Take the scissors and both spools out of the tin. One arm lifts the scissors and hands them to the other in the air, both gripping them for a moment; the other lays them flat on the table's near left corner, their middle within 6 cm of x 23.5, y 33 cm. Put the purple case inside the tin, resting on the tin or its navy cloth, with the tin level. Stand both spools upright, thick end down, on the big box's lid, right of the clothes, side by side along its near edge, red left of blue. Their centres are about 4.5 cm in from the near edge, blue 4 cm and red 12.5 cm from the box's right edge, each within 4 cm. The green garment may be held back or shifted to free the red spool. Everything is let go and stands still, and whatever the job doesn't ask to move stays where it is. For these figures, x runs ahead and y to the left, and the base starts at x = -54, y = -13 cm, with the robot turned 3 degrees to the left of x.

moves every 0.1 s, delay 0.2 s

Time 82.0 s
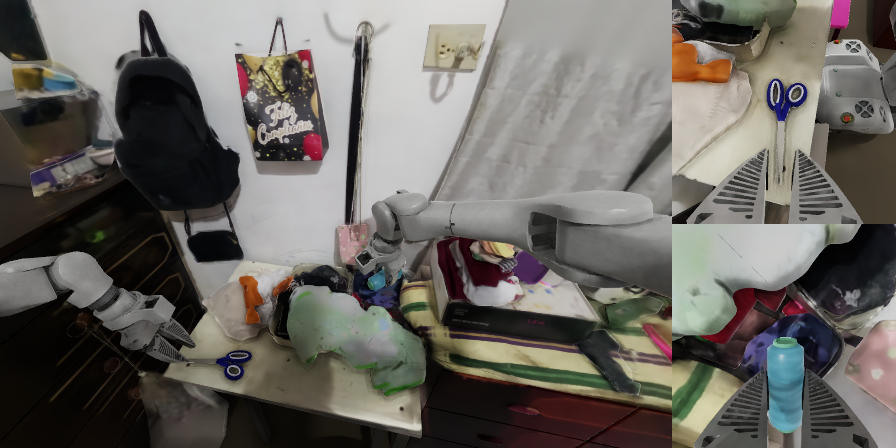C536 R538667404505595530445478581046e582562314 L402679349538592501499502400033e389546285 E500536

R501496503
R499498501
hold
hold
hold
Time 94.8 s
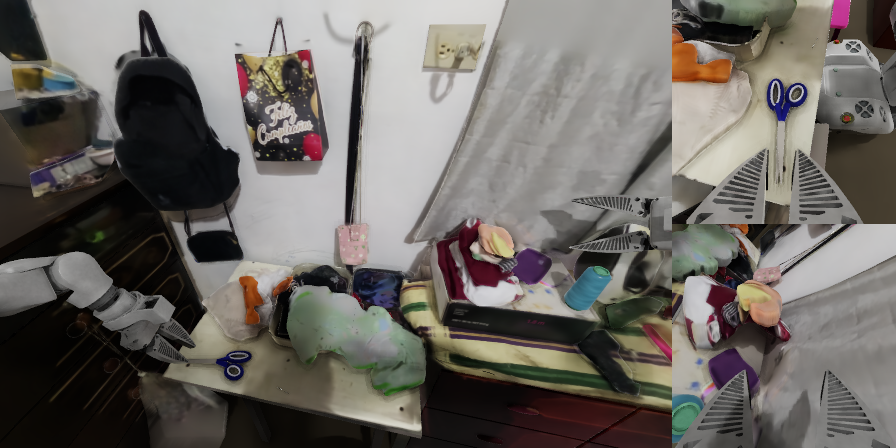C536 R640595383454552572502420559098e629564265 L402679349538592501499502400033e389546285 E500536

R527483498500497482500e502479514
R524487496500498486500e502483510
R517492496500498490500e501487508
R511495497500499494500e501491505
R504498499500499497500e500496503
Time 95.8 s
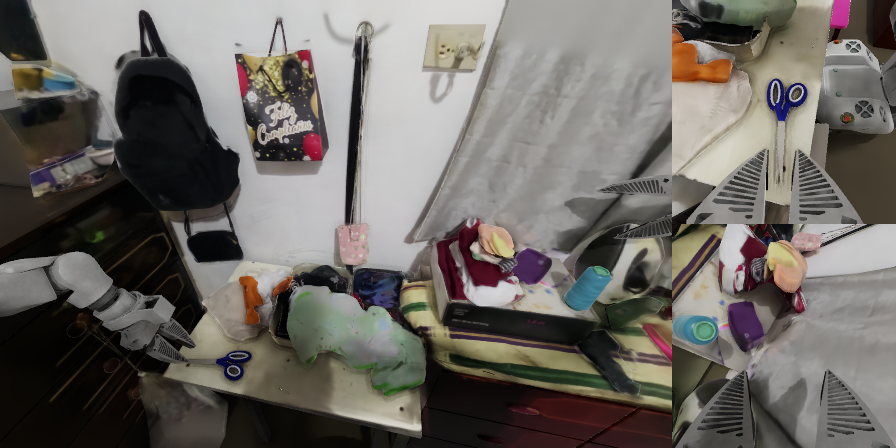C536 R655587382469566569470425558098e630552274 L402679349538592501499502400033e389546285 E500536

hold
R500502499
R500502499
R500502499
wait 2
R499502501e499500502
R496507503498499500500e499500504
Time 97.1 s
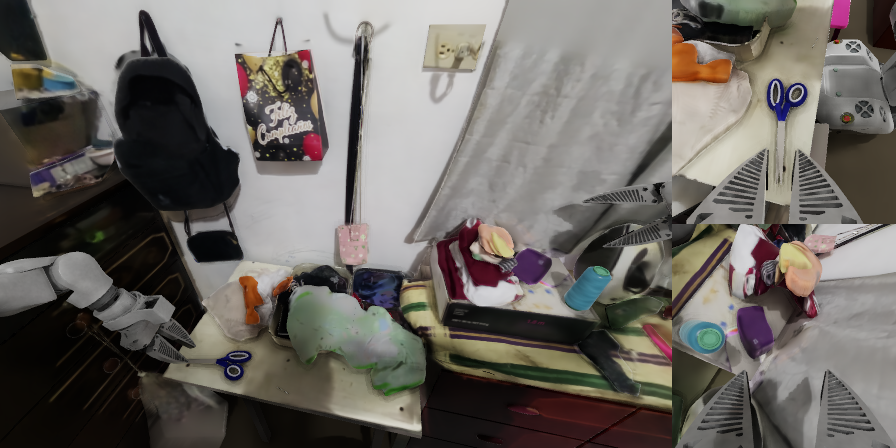C536 R652594382469571563466430563098e629553276 L402679349538592501499502400033e389546285 E500536

R481523513492497496500e495497514
R482520514492497495500e495494515
R484513515494497494500e495493514
R486512513494497493500e496493512
R489515510494497493500e496492511
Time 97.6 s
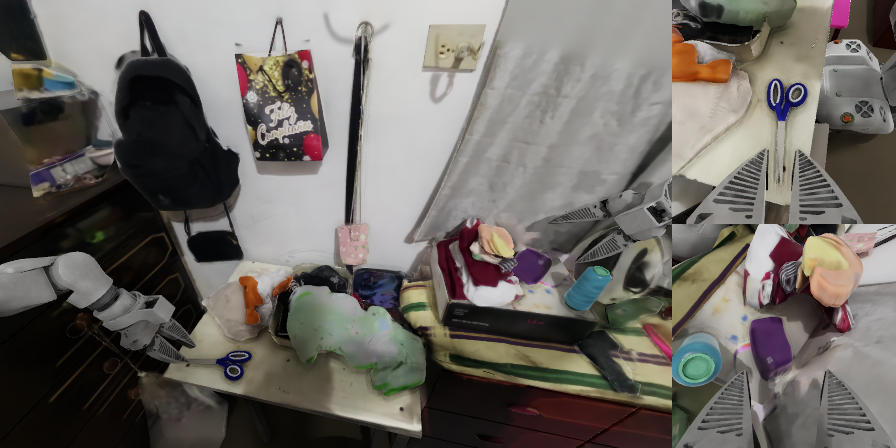C536 R642612385473584547457446572098e627552282 L402679349538592501499502400033e389546285 E500536

R492510510495497493500e496491511
R496506509496497492500e497490510
R498504508496498493500e498491508
R500503506497499494500e498491506
R501498507499499495500e499493504
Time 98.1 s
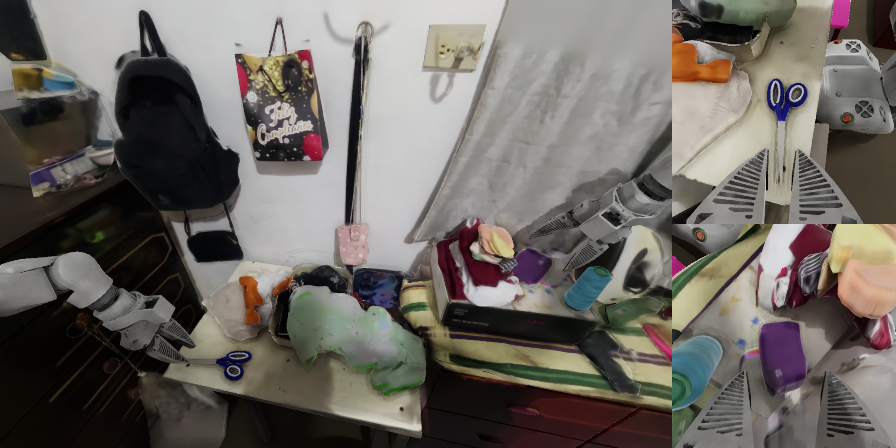C536 R639623386483593533446463576098e625549287 L402679349538592501499502400033e389546285 E500536

R502499504499499496500e500495503
R501498504499500497500e499496502
R500496506e500497501
R499497504
R499496504
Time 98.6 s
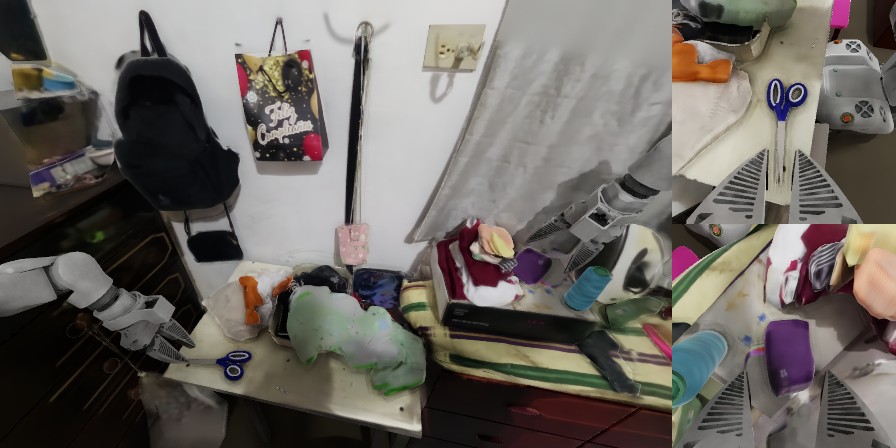C536 R640625386490595528442471576098e624547289 L402679349538592501499502400033e389546285 E500536

R499497503
R500497503
R499498502
R499499502
R499499501
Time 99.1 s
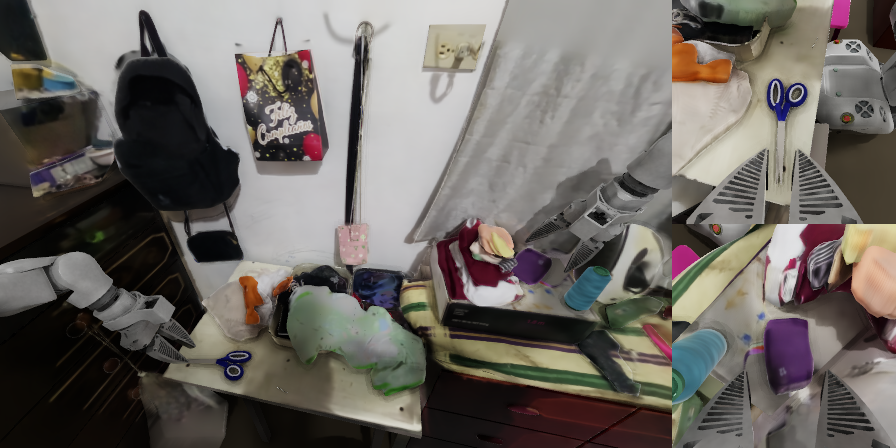C536 R640625387490595528442472576098e624546289 L402679349538592501499502400033e389546285 E500536

hold
hold
hold
hold
R499506501
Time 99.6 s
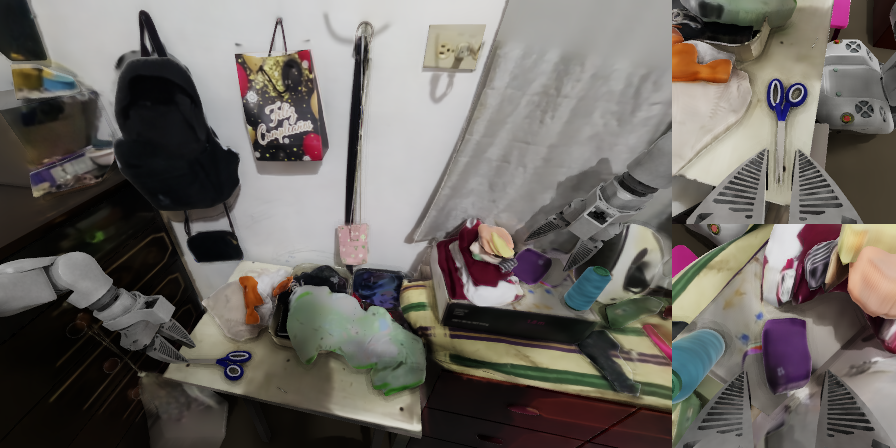C536 R640625387490595529442471576098e624546290 L402679349538592501499502400033e389546285 E500536

R499512503
R500516503498500499500
R499517503
R497514503499499499500
R498514503499499498500
R500516502
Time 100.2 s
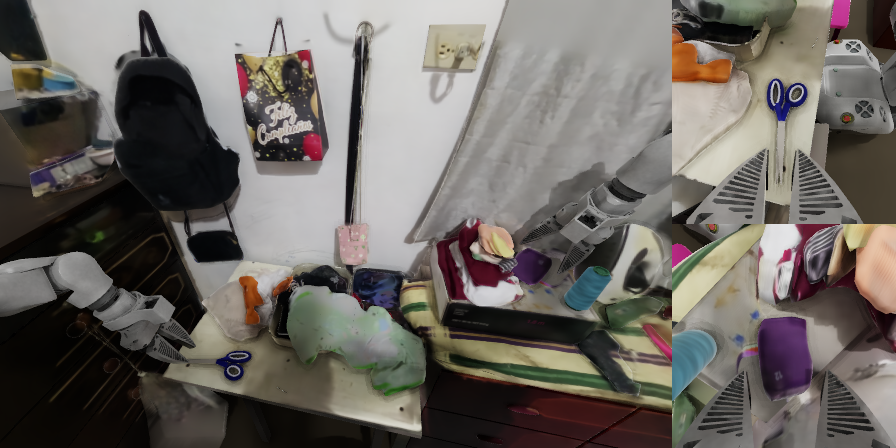C536 R639629389490595528442471577098e621548293 L402679349538592501499502400033e389546285 E500536

R499517503498500499500
R499517502e485502517
R497513503498499499500
R499507502
R498502502
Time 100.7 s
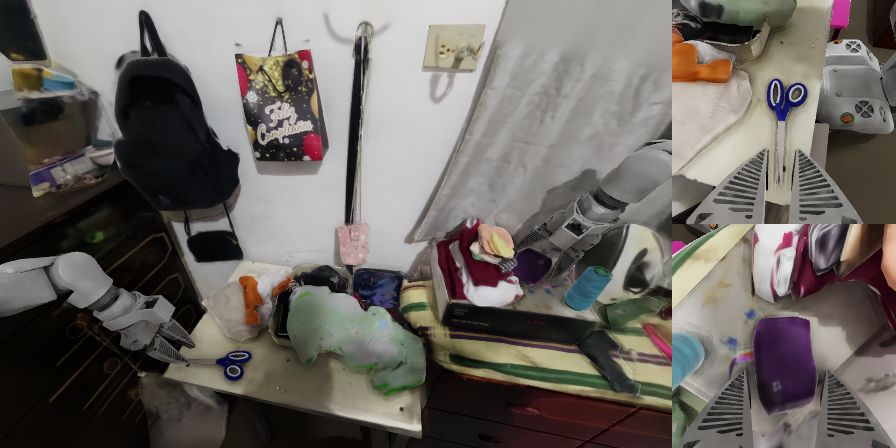C536 R638637391492596526442474577098e617550297 L402679349538592501499502400033e389546285 E500536

R500501500500499499493
R501501499500500499493e503499497
R503501498500500499486
R502501498500500500486
R501501499500500500486
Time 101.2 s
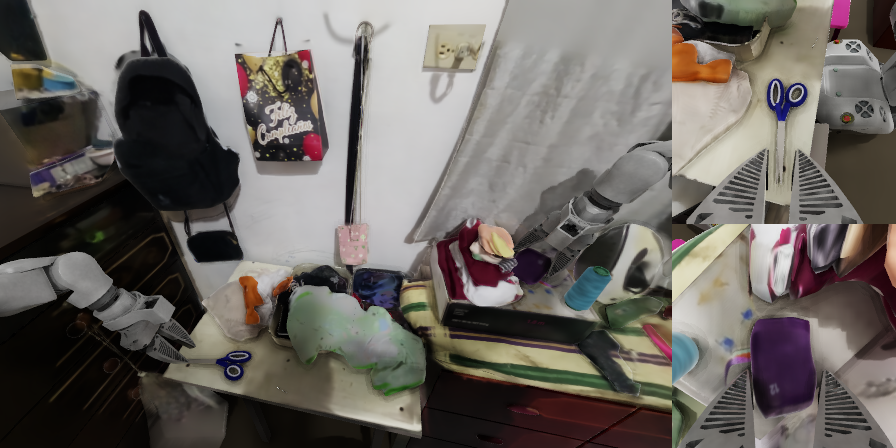C536 R638637392492596526441475576088e615550299 L402679349538592501499502400033e389546285 E500536

R500501499499500500486
R500500500499500500493
R500500500500500500493e502498499
R501494499500499500493e508496493
R503488498
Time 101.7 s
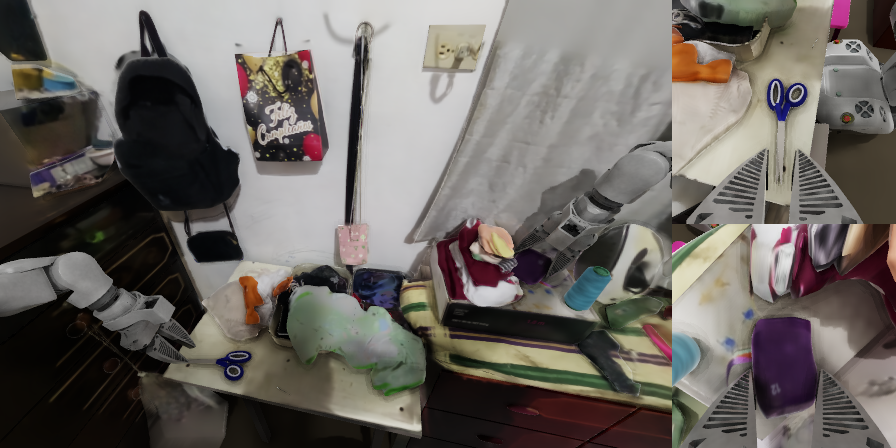C536 R638638391492596525441475577084e614550301 L402679349538592501499502400033e389546285 E500536

R504483499e506496496
R502482500e507497494
R502484499
R502483500e506496495
R502483500
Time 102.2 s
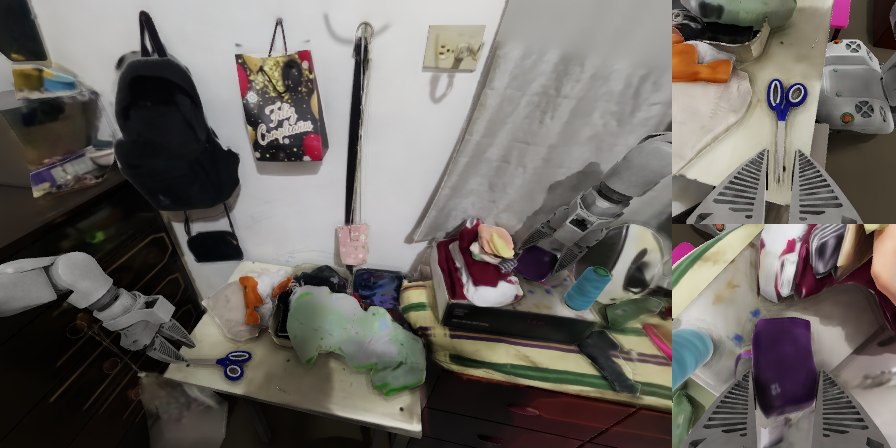C536 R639632390492597525440476577084e617547299 L402679349538592501499502400033e389546285 E500536

R502484500e505496496
R501489500
R500494501e503500497
R500498501
R500498501
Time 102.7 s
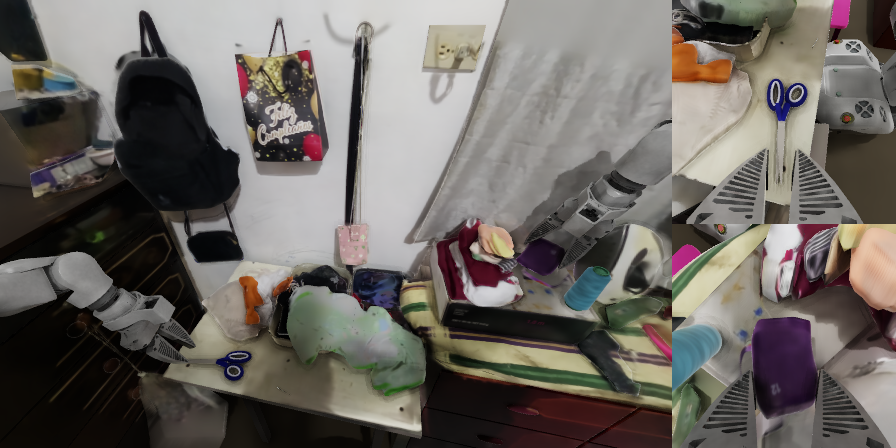C536 R640626389492597525441475577084e618544298 L402679349538592501499502400033e389546285 E500536

R499498502e502502498
R499498502
R498498502e502502497
Re503503497
hold
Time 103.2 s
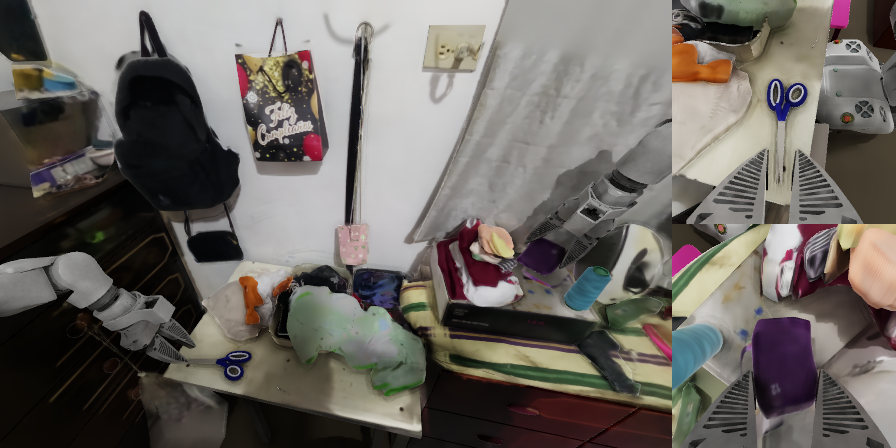C536 R640626389492596525441475576084e618544298 L402679349538592501499502400033e389546285 E500536

R501502500
hold
Re503503496
Re503503496
R499498502e503503496
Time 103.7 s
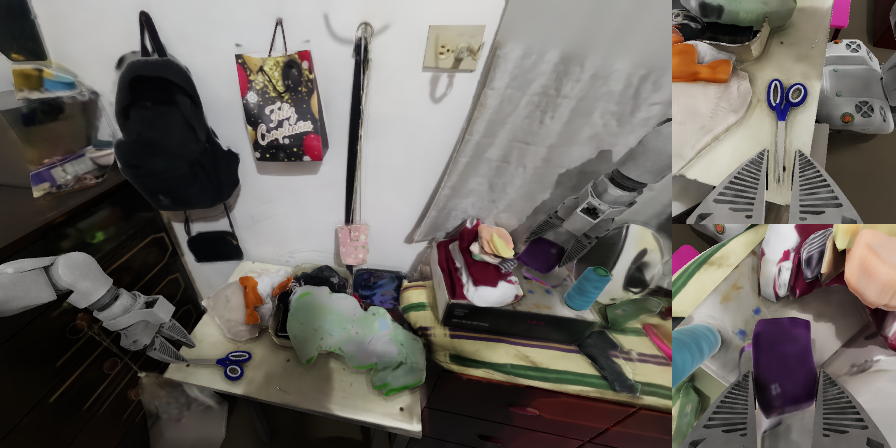C536 R640626390492596525441475577084e618544298 L402679349538592501499502400033e389546285 E500536

R499498502e503503496
Re503503496
Re503503496
Re503503496
Re503503496
R500494500e507497493
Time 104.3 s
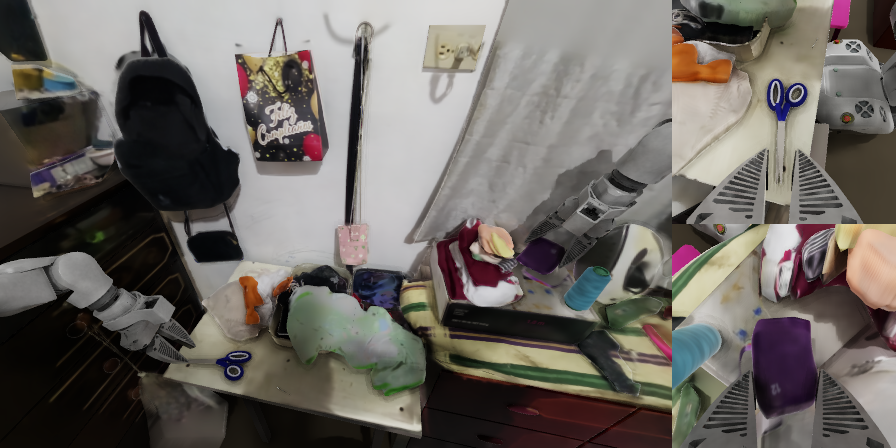C536 R640626390492596525441475577084e618543298 L402679349538592501499502400033e389546285 E500536

R499476499502500502490e513488488
R499451500506500505490e519479481
R499440491507500508490e522474474
R495435485507499511490e522472470
R490436482508499513490e519474469
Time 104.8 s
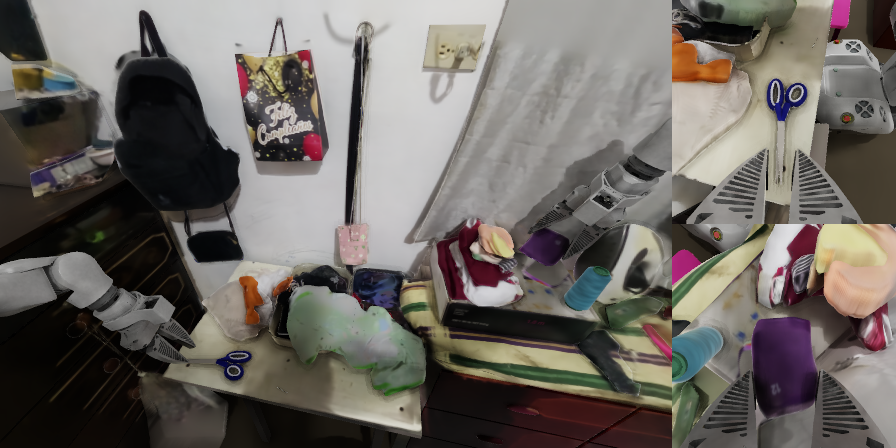C536 R638615388486595528442469575084e623538293 L402679349538592501499502400033e389546285 E500536

R487441484509499513490e517481467
R486455485507499512490e513488472
R491472490505499508490e507494482
R497486496503500503490e503497491
R500496498
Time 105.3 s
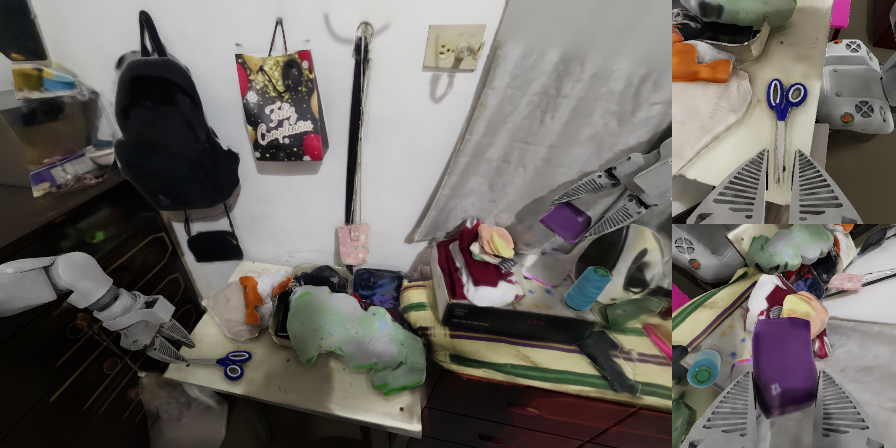C536 R632591380467587537449450570084e631529280 L402679349538592501499502400033e389546285 E500536

hold
R502502500
R502502500
R502502499
R502502499
hold
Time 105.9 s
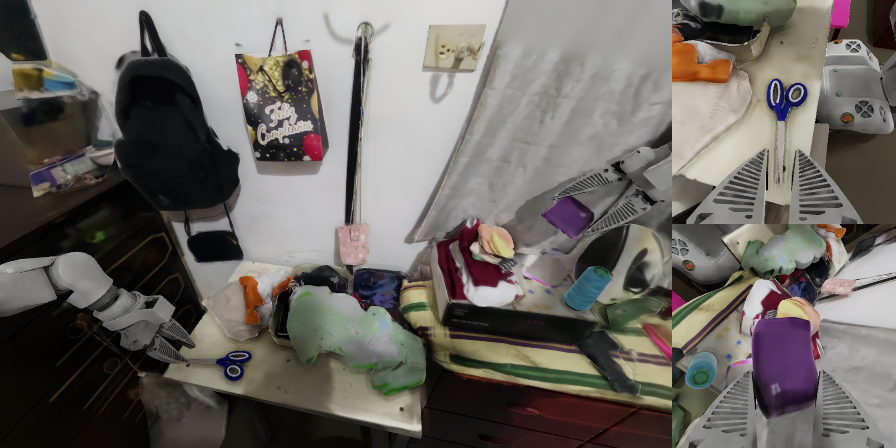C536 R631587379464585539450447568084e632528278 L402679349538592501499502400033e389546285 E500536

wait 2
R493499504e499498503
R471496516499499504490e497496508
R441490531499499509490e493492516
R416490538497500512490e490488521
R400492536494501513490e488484523
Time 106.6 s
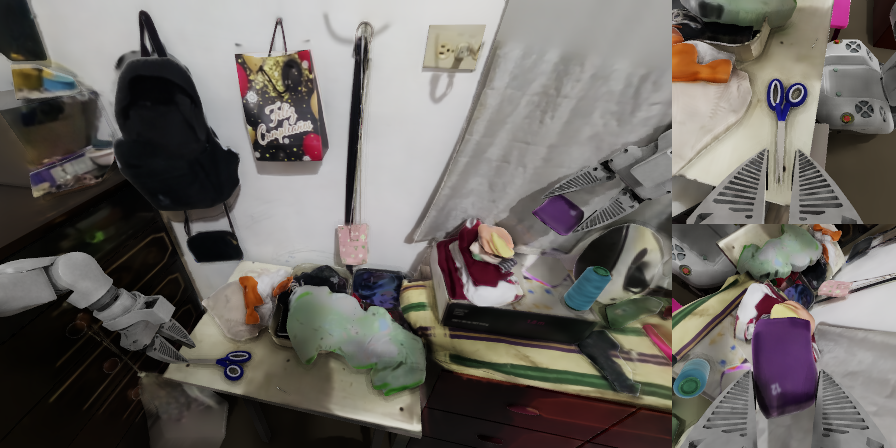C536 R623587383461584538452446569084e631527280 L402679349538592501499502400033e389546285 E500536

R393498530491502514490e485481526
R395509519487505512490e482479527
R406521506483508509490e481477525
R422529495482510506490e480477523
R442535488482510502490e481478520
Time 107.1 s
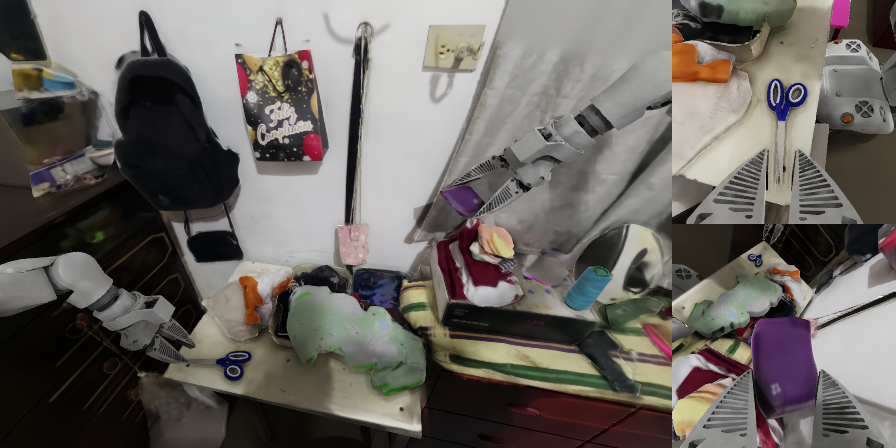C536 R575589396444578528471450582084e624519291 L402679349538592501499502400033e389546285 E500536

R460534484483510499490e482481517
R476529484487509497490e486485512
R487518489492505498490e492490506
R493505495497502500490e496496503
R497500499
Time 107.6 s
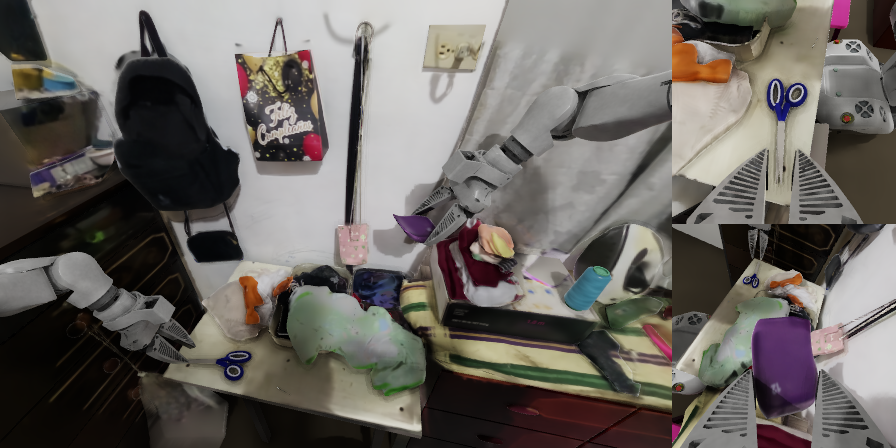C536 R554605391447583516487474596084e617511298 L402679349538592501499502400033e389546285 E500536

R498499500
R499498501
R499498501
R498499500
R498499500
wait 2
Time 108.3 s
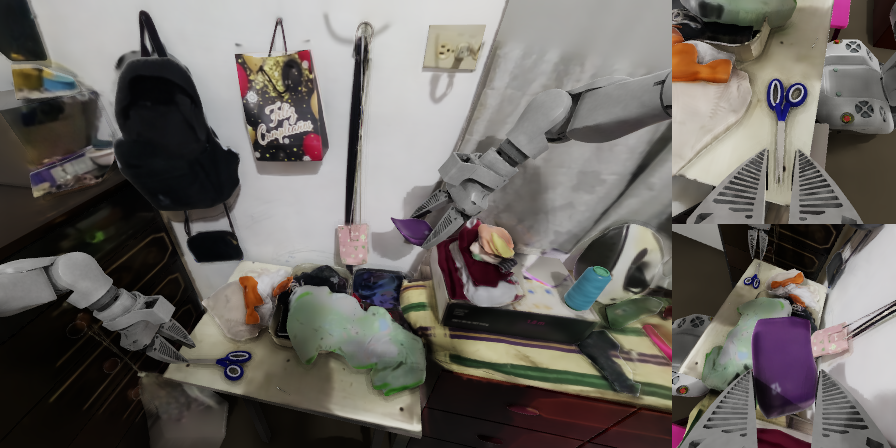C536 R552607389447584514489476596083e616509299 L402679349538592501499502400033e389546285 E500536

hold
R500502501500500499490e499500501
R500510502499500497490e496503505
R499522503499501494490e493507510
R500535504498501491490e490512513
R499543504497501489490e486517518
R499550506498502487490e483522520
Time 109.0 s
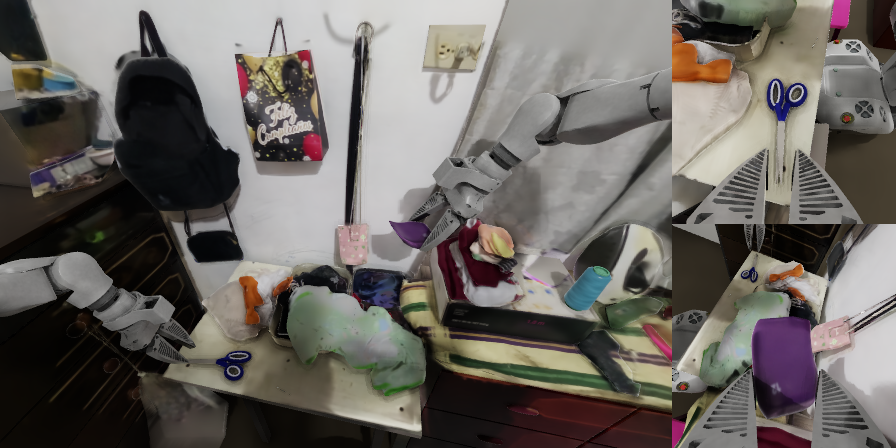C536 R552612391452587515489478597083e614511301 L402679349538592501499502400033e389546285 E500536

R498554507499502486490e481526520
R496557506500502485490e478530521
R494557507501503485490e476534520
R491555507502503486490e474538518
R489552507503503487490e473540515
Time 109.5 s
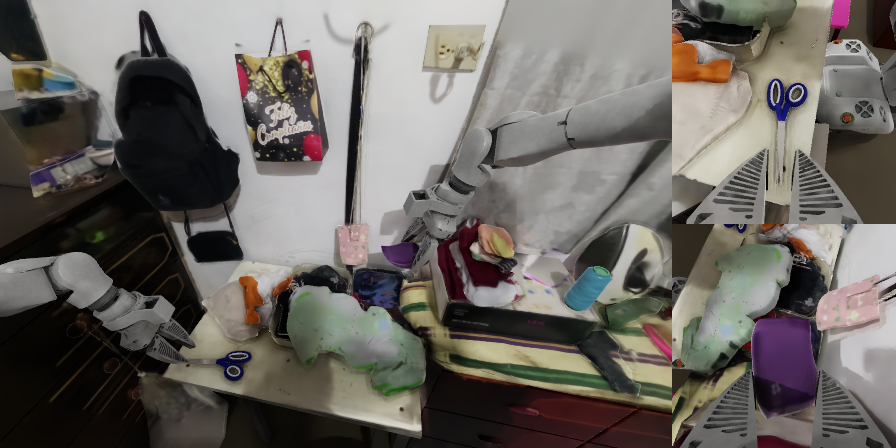C536 R551635397474595517489480597083e605523310 L402679349538592501499502400033e389546285 E500536

R488547507504504488490e472542512
R485542505505505489490e473542508
R484537503506505491490e474541504
R484532500506505493490e475539501
R486527498505506494490e476537498
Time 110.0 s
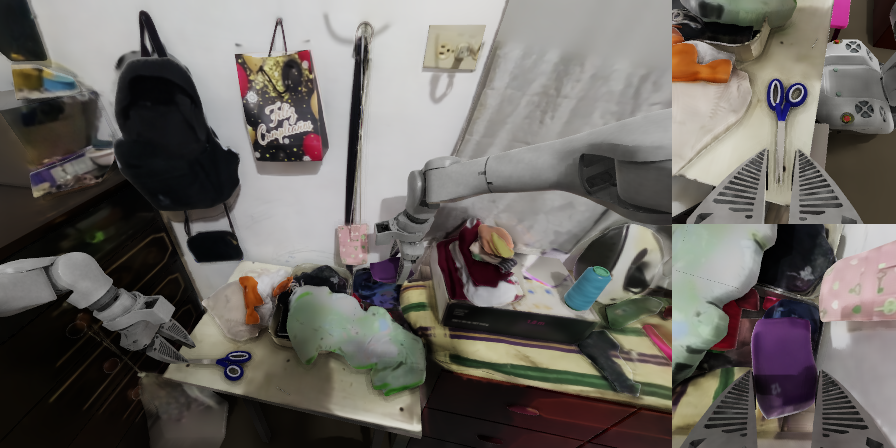C536 R546656404497596527492473596083e592542317 L402679349538592501499502400033e389546285 E500536

R487522496505506495490e477534496
R489519495504506496490e481529495
R491515494503505497490e484524495
R494510495503504498490e488517496
R497506496502502499490e494510497
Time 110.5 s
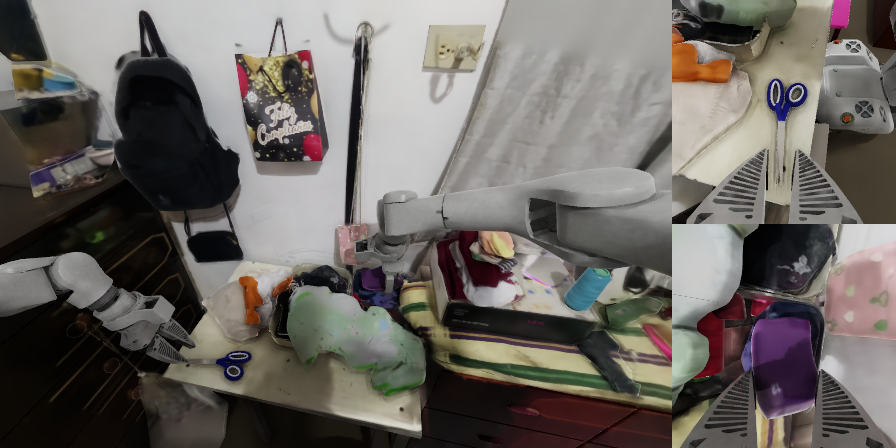C536 R540665405509593536500464593083e581557316 L402679349538592501499502400033e389546285 E500536

R497503498e496505499
R497501501
R498500502
R498499502
R498499501
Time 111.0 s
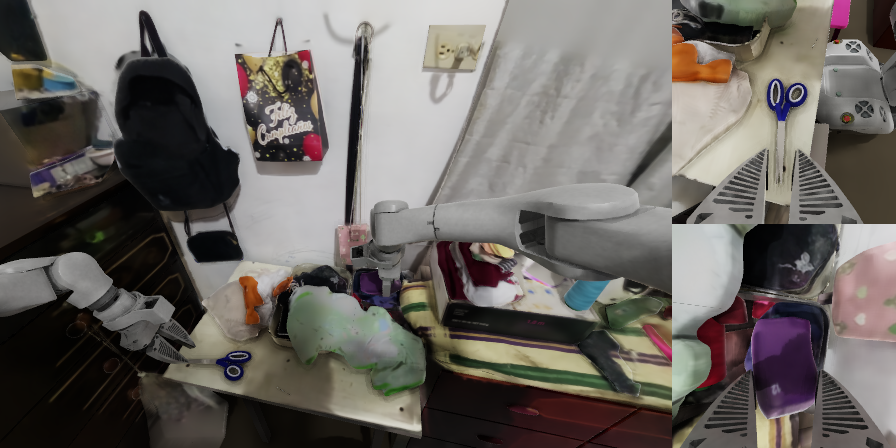C536 R540667403511592538502462592083e579561315 L402679349538592501499502400033e389546285 E500536

R498500501
hold
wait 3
R498504504
R497508509
R497510509
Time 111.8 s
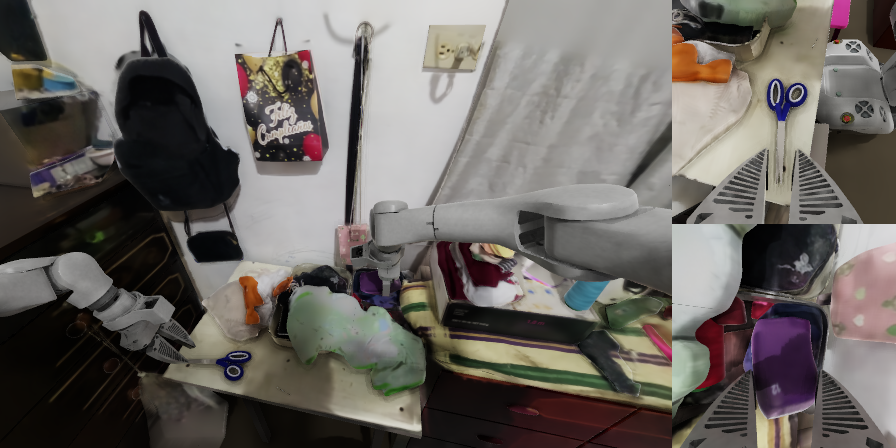C536 R539668404511592538502461592083e578561315 L402679349538592501499502400033e389546285 E500536

R497511509
R497512508
R498513508
R498513508
R499514504
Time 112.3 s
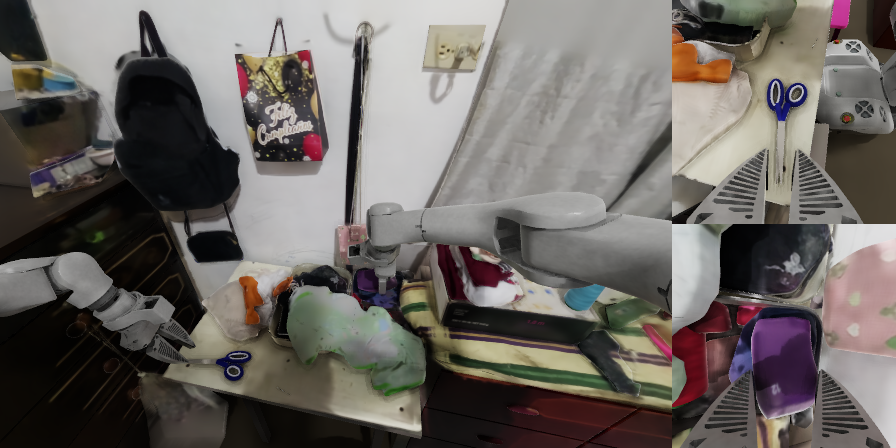C536 R538672410511592538502461592083e572564315 L402679349538592501499502400033e389546285 E500536

R500516499
R501517497
R501511498
R501508499
R501508500
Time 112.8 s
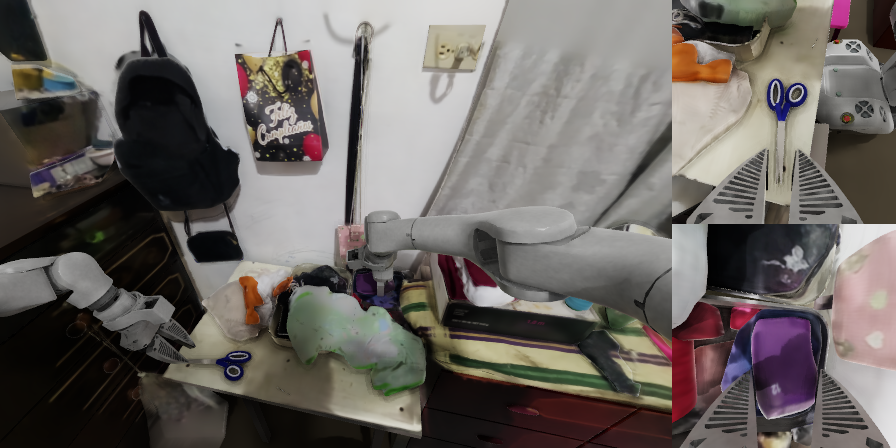C536 R537678411511592538503462592083e565568313 L402679349538592501499502400033e389546285 E500536

R501509499
R501509499
R501506499
R501503499
R501501499499500499515
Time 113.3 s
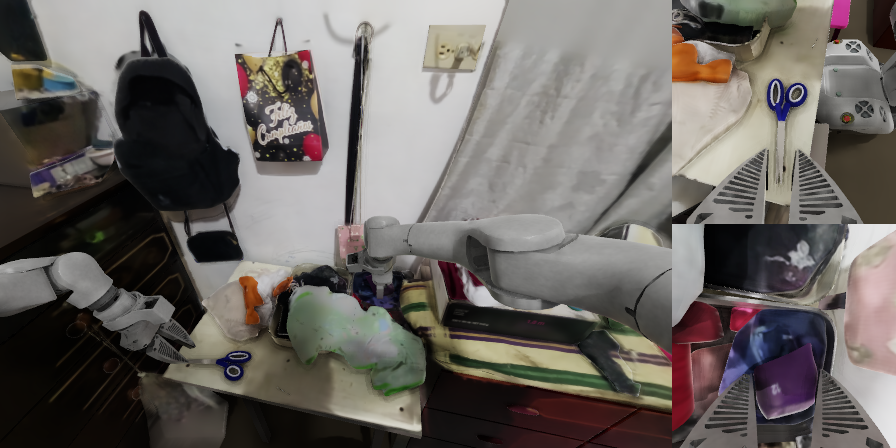C536 R537681411511592538502462592083e563570312 L402679349538592501499502400033e389546285 E500536

R502501500500500499515
R501501499500500500512
R502501498
R503501499
hold
